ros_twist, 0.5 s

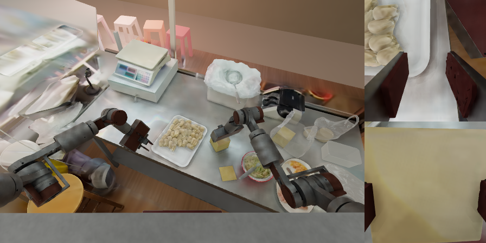R 575 -224 99, 24 4 -97, 37 -93 6, 67. L 525 187 96, -4 -46 -89, -85 48 -21, 33. Base. Camera 62 0 960, 59 0 -81, 0 -100 0

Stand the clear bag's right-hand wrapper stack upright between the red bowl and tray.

right_twist: {linear: {x: 0.003, y: -0.011, z: -0.032}, angular: {x: -0.03, y: 0.00, z: -0.01}}
right_gripper: {position: 0.056}
left_twist: {linear: {x: 0.000, y: 0.000, z: 0.000}, angular: {x: 0.00, y: 0.00, z: 0.00}}
left_gripper: {position: 0.034}
cmd_vel: {linear: {x: 0.000, y: 0.000}, angular: {z: 0.000}}
